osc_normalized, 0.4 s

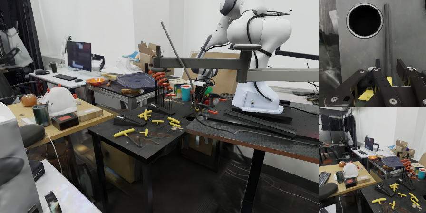R 353 -304 46, 10 40 -91, 95 -31 -3, 33. Camera -63 1025 594, 44 -82 -37, -88 -47 -1

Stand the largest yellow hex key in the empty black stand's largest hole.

[0.012, 0.028, -0.063, 0.306, -0.097, 0.002, 0.25]
